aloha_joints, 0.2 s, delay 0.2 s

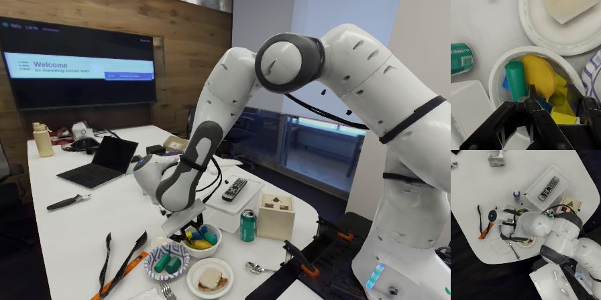R joints 30 50 0 -101 -22 130 56, 503 221 88, -13 -40 -90, 14 90 -42, 40. Camera -34 567 641, 71 -63 -33, -66 -75 3
[0.524, 0.876, -0.007, -1.771, -0.386, 2.266, 0.972, 0.46]

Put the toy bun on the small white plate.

[0.524, 0.871, -0.012, -1.787, -0.394, 2.289, 0.967, 0.46]
